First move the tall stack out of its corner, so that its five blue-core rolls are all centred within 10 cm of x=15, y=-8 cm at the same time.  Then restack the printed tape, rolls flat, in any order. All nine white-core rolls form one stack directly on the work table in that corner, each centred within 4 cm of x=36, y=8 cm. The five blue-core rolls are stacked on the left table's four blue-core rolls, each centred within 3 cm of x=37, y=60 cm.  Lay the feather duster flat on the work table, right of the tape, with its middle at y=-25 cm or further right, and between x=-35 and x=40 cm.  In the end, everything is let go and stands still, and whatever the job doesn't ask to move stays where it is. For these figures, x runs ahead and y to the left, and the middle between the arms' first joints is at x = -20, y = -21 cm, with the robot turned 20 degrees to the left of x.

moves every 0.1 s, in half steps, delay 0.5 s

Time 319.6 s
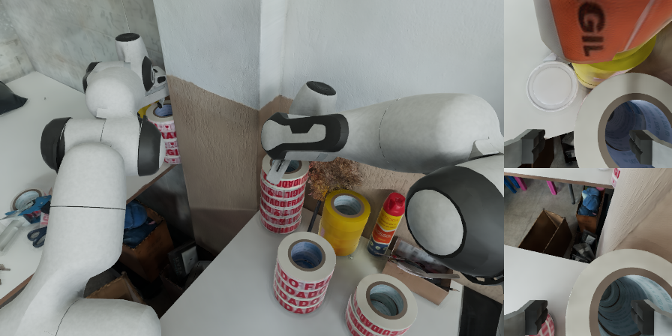C541 R518650421472595512535499594076e570564308 L404653500497598519576490564077e430590372

R619496338497460502500 L588492296
R643502351497462502500 L614498300
R648506359498464501500 L623500307497500502500
R647508365499464503500 L619500312
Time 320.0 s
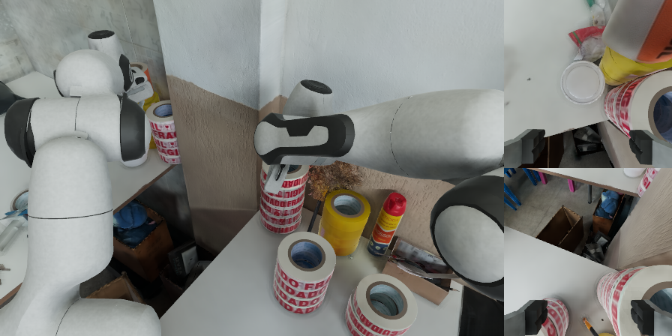C541 R514648404472596505516499599076e571558298 L394649483495598518576492565077e430575360

R641506366499464506500 L615498317
R636506367499464506500 L613496325502496503500
R633504369500464507500 L617496332
R630504371500462507500 L622496340
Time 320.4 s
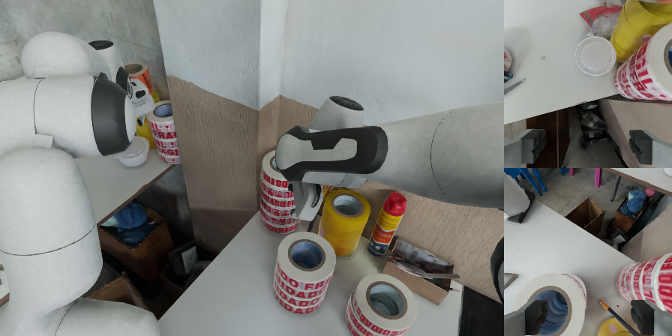C541 R535651383473596498493500600076e575551280 L410649455495599515577494563077e432558338

R629506374500462507500 L625496348502496503500
R627520375500460507500 L628496358503496505500
R625534379500460504500 L629498366503496505500
R604550391500450504500 L633498376503496505500
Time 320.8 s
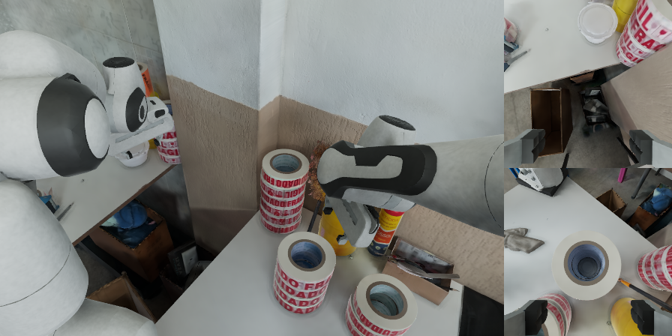C541 R557655367475596492475502597076e577549266 L428650431494599514577496563077e432551318

R587562404499440503500 L634500382503496505500
R566572424499434503500 L636500388501496506500
R554580439500432504500 L636500393501494506500
R539574457500444504500 L638502396500494504500
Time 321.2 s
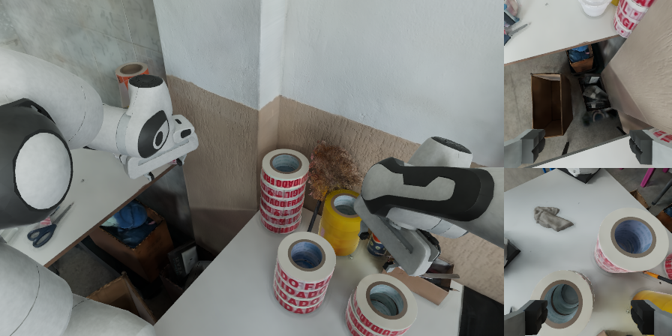C541 R575658354475596487459501591076e579549257 L447651414494599514578496563077e431549303

R531566469499454503500 L641504397499492506500
R518542484499472503500 L639510398498492504500
R510522494499484503500 L640518400496492505500
R506506499499492503500 L640530402496492505500
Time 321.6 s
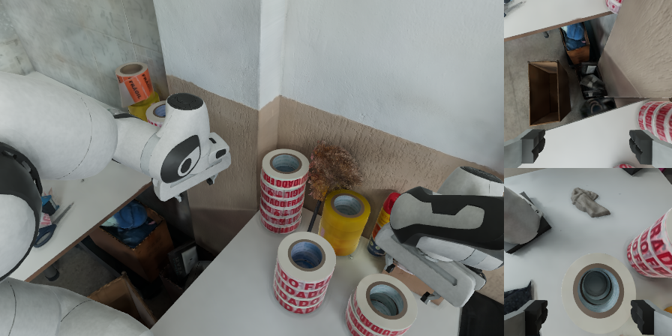C541 R588670340481596479431501572076e581549256 L472653395493599515579496562077e431549293

R506500501 L640542407496492505500
R506498501 L640552414494492506500
R506498501 L645556423495492503500
R504498502 L624550442494492501500
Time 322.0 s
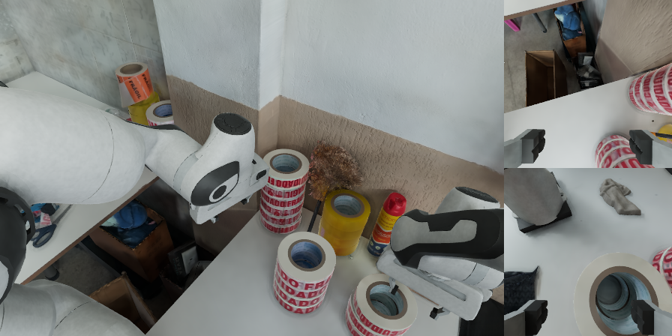C541 R590677337483596476421502561076e582548260 L492655381493598516579496562077e433549290

R502498503 L603542462496494500500
R501498502 L567526487497494502500
L541514505499494503500
L525504513
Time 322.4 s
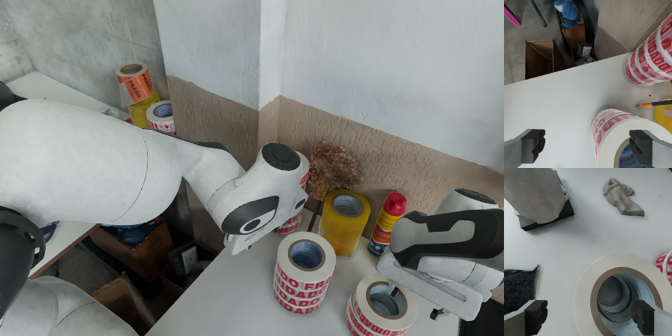C541 R591677337483596476420501560076e582548261 L511661365490598516578498562077e438549293

L518500515
L513498513
L513498513
L511498510
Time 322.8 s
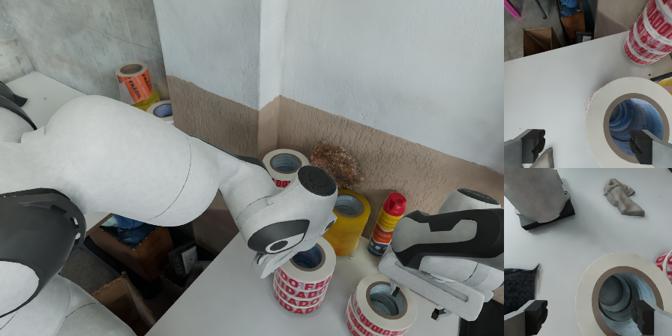C541 R591677337483596476420501560076e582548261 L522667358490599513578499563077e443549299

L507500507
L501500506
L497500502
L496498500
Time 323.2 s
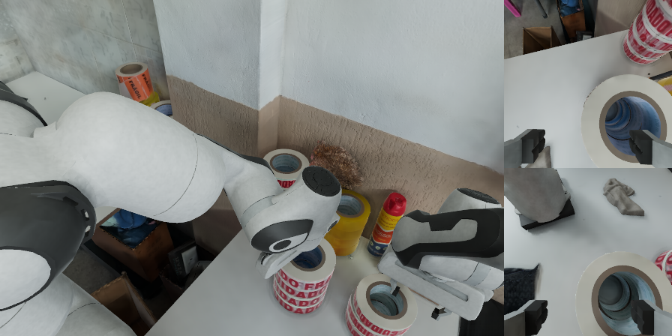C541 R591677337483596476420501560076e582548261 L523666359490599514577499564077e445549301

L496498500
L497498499
hold
hold
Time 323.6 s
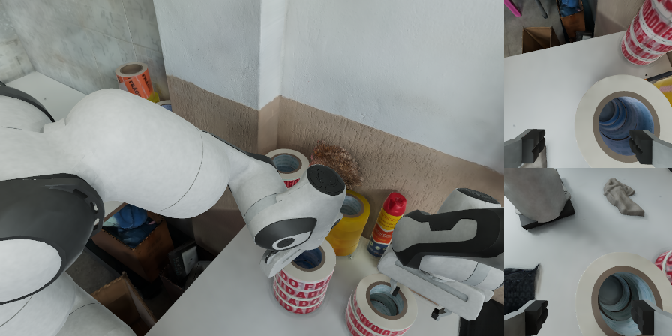C541 R591677337483596476420501560076e582548261 L524667360489599514576499565077e446549303

hold
hold
hold
hold
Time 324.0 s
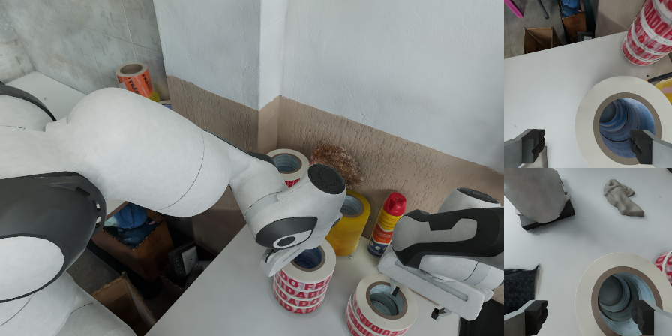C541 R591677337483595476420501560076e582548262 L524667360489598513576500565077e446549303

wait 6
R503524501 L499522498
R506548501 L499548498
R506578501 L501578497
R506600501 L505606497
R502604499 L508612498495500496500
R497598499 L511608495494498494500
R497562499 L512570497494498494500
R497526502 L512534497496498493500
R497504507507502503460 L513512502496498493460
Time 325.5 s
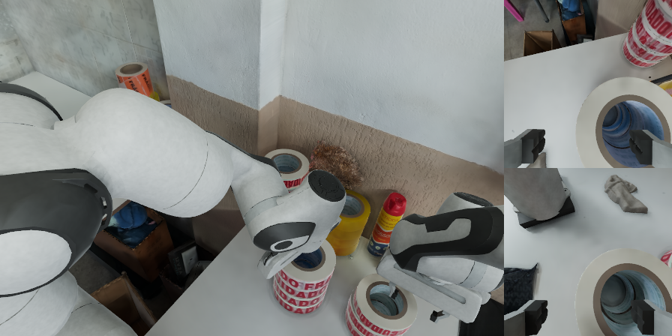C541 R592684337484596475420502560076e583549269 L523672361487598516577500564077e448550307

R497494511509502504460 L514502503499498494460
R496494509509502504460 L514502503499498494460
R496494505507502503460 L510504501499498494460
R496494505507502503467 L509506499499498494464
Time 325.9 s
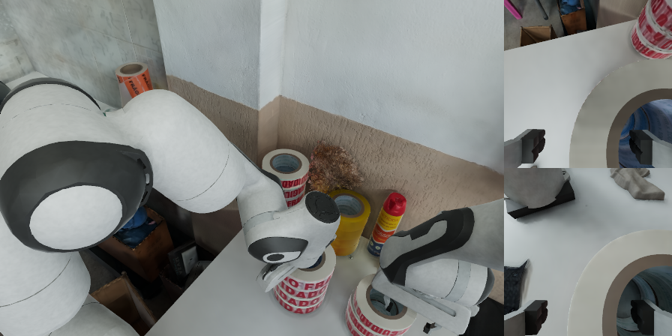C541 R592695336484595472419504559076e584551281 L522684360486598514577502564077e453552315

R496494505507502503467 L509506499499498494464
R496494505507502503467 L507506500499498494464
R497488502506502501490 L506482501
R497482499 L501460502
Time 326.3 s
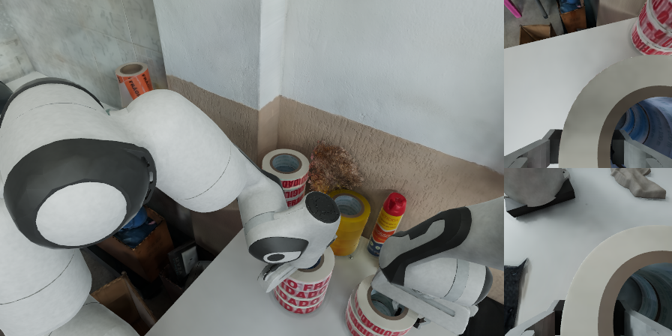C541 R592695337484595473419504559033e584551282 L523683360487598514577501564037e453552316

R498474497 L479440515
R497470495 L456422532
R498468492 L416406554
R498466489 L381396571504504502490
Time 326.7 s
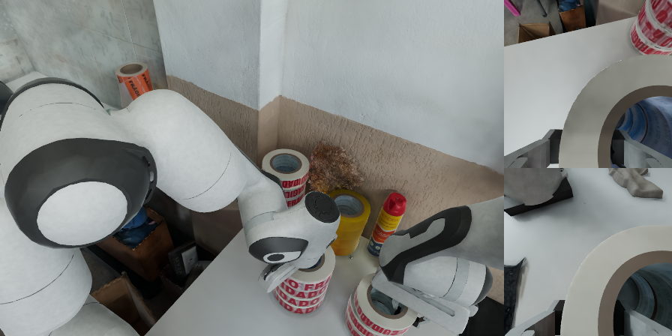C541 R592695338483595475420502560033e584551281 L524683360488598514577500564037e453552315

R497450488 L358392578506504501490
R499436487 L349392579506504501490
R485410495497512499490 L350398576
R473392502498526497490 L353406574
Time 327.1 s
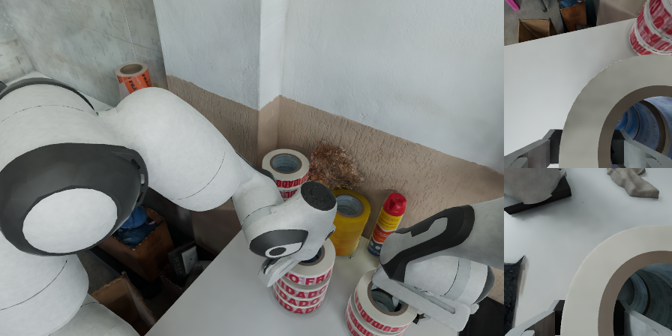C541 R592692339483596477420500560033e584550279 L522677364490599512576500566037e449551311

R441380522498540497490 L354418576
R409378539497550495490 L356428579502504499490
R378388557498554497490 L358442583
R362402566496556498490 L360450589
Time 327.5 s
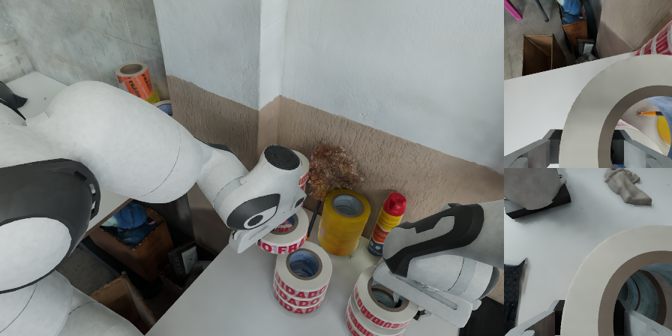C541 R590685339480595477421498562033e583549270 L499663381490598514575498566037e440549300

R357414569495556496490 L363458594
R359420573493556497490 L366460603501506502490
R361424576492558498490 L368464610501506502490
R361424579493558500490 L370468617500506500490
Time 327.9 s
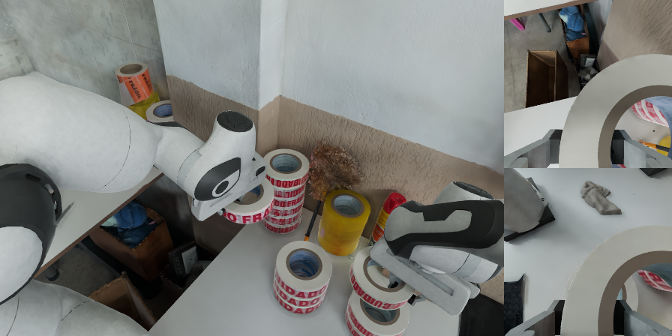C541 R577669345476596483437498578033e581549259 L478654395491598515575496566037e434549295

R360430586493558500490 L371472622500506500490
R360436593493558500490 L373474625501506502490
R361446602493556500490 L375476629500506500490
R360454612493556500490 L376476630502508499490
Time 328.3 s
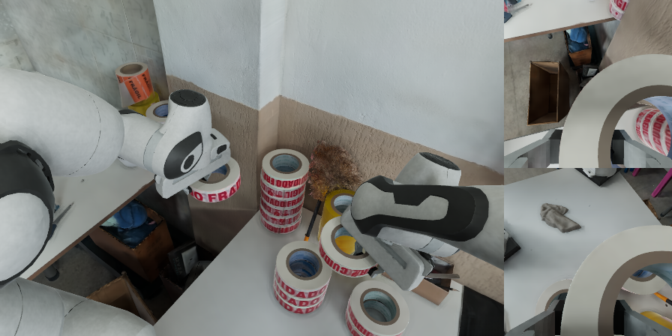C541 R559658354473596490457497590033e579549256 L458650407492598516575495567037e432549297

R362464623494554501490 L377476632501506497490
R363472632496552500490 L375474633501506497490
R373480641494550499490 L375474633501506497490
R381484651495550496490 L375474633501506497490
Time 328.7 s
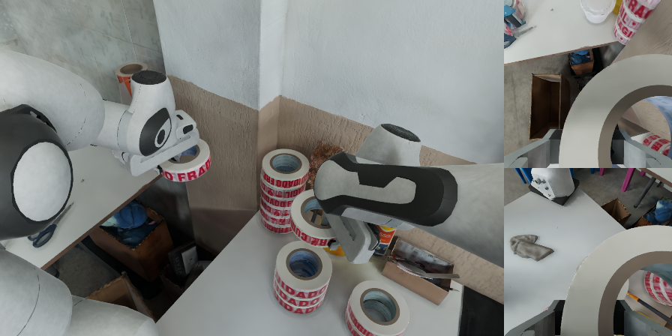C541 R538647365471596497484498599033e576549260 L437647423492598517575495566037e432549307

R419492658495546496490 L377474632498506497490
R454496665496540498490 L377472632498506497490
R502502663498532497490 L389472641497506495490
R536506658498526497490 L402472650497506495490
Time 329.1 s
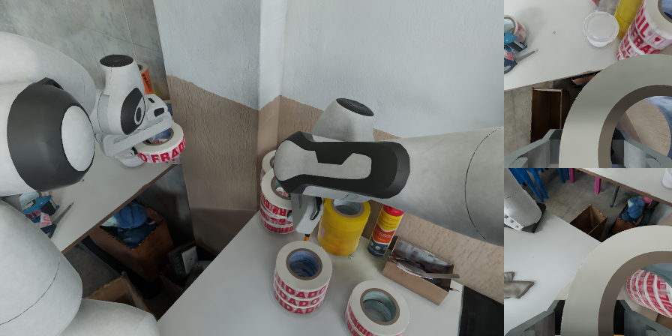C541 R518641379469595504509499600033e573550273 L416645440493598519575493566037e431551320

R561516645498522497490 L443476652497506495490
R570524633497520495490 L480480651498508497490
R558536603497516495490 L524486642498508497490
R542546575494510494490 L554488633499508494490
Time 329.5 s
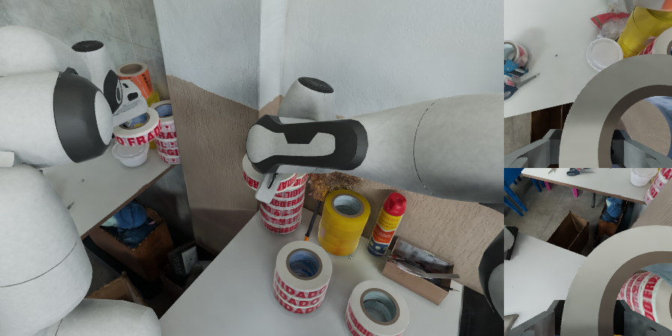C541 R509639401470595509529500596033e571555292 L394642458493598520574492566037e429558338

R523544549494506494490 L573488622499506494490
R511536533497504495490 L576486613499502494490
R507520524499502494490 L575484602
R509506518501502494490 L572486594
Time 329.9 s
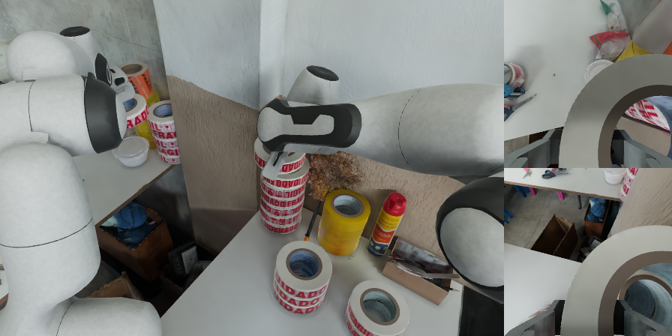C541 R518642417470595512536500593033e571560302 L388641474493598520575492566037e427567352

R509498518501502494490 L567498586
R509496515501502494490 L564510581
R509496515501502494490 L554524568
R508498514501502494490 L547530558
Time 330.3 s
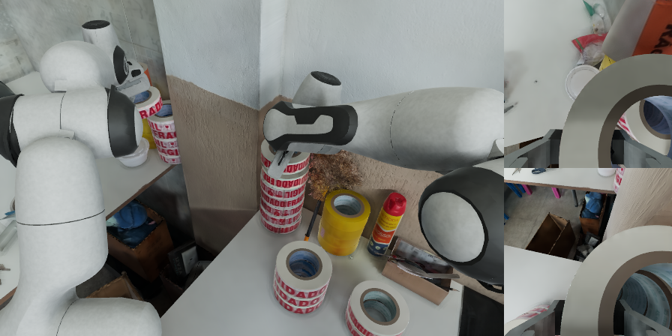C541 R519649421470595510538502593033e571564308 L397642489494598519576492564037e428578363

R507500512 L536524543
R505502509 L529514532
R503502505 L523496521
L518482515
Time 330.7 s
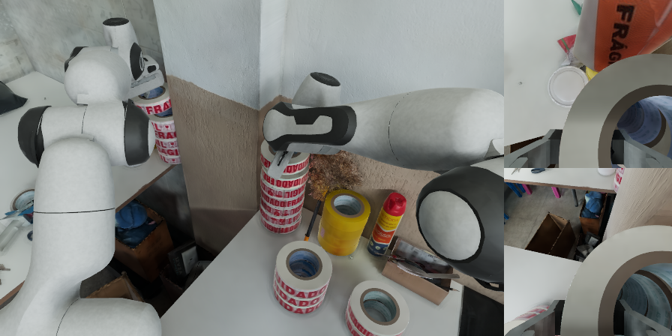C541 R520648422471595511537501593033e571564309 L406647500494598519576492564037e429589372

L515472509
R498498497 L515470505
R498498497 L514472503
L514476503
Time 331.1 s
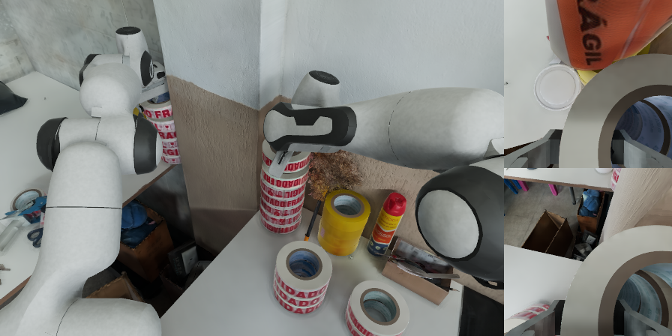C541 R521648423473596511539500592033e572565310 L408653504494598519576492564037e429596375

L509480504
L507486503
L502494503
hold
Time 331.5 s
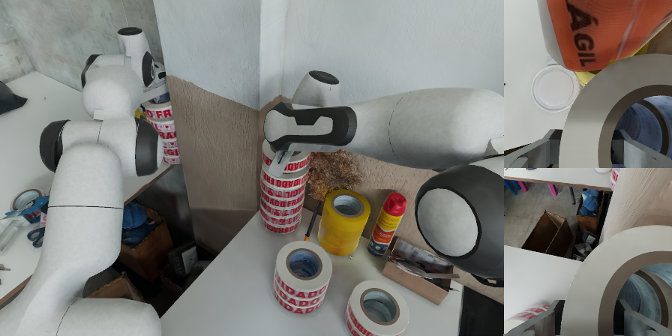C541 R520648424473596511539500592033e572565310 L409652505494598519576492564037e429598376

L498504501
L498504501
hold
hold
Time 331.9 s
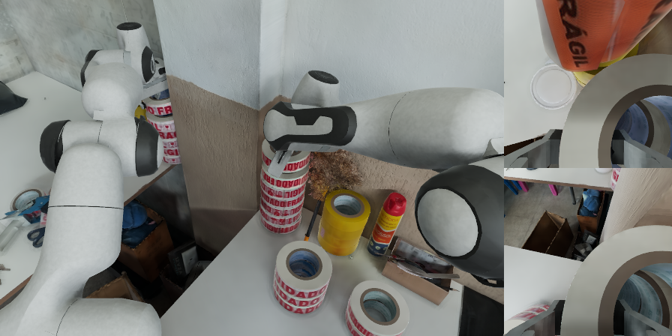C541 R520648423473596511539501592033e572565310 L410649505496598519576491564037e429598376

hold
hold
hold
hold
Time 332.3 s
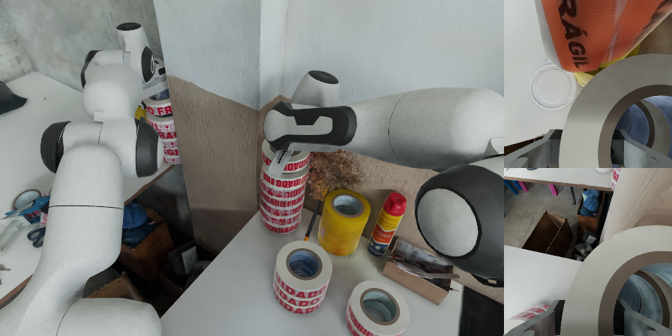C541 R520648423473596511539501592033e572565310 L410650505496598519576491564037e429599377

hold
R500510500 L502510499
R498520501 L506520501
R498526501 L506528501
R498532501 L503532501
R498532501 L501530502
R498528504 L501526502
R498522504503502501540 L499518503506500501540
